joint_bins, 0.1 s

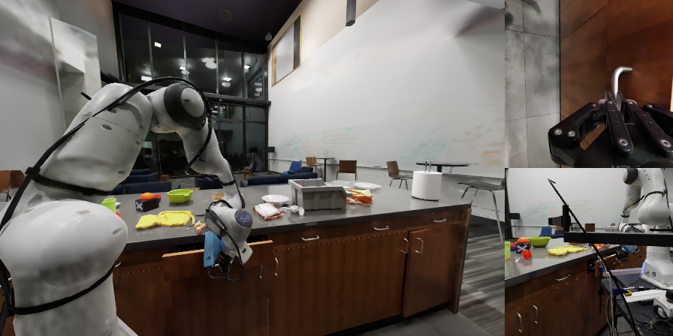R joints 3 28 -7 -140 91 146 -43, 445 28 -103, 22 50 -84, 68 54 50, 10. Camera -78 -401 409, 89 44 -11, 45 -90 -1

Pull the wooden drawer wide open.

126 126 126 124 128 127 124 0
